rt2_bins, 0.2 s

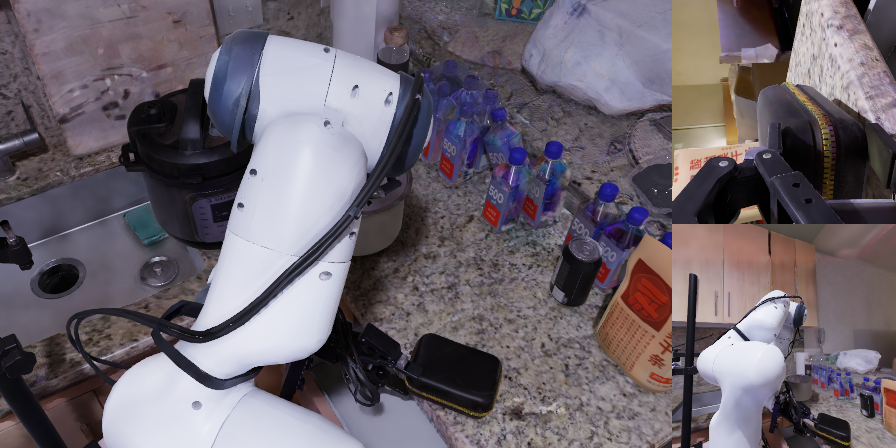R 323 21 52, 28 -94 -19, -5 19 -98, 54. Camera -124 -239 921, 51 47 -72, 68 -73 0

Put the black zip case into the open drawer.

0 128 128 128 128 128 128 213
